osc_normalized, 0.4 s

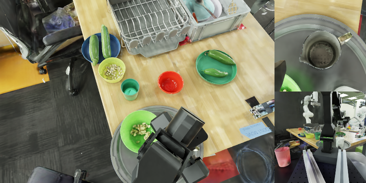R 316 -57 182, 47 -23 -85, -43 -90 0, 86. Camera 164 6 743, 35 24 -91, 56 -83 0

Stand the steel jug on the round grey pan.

done
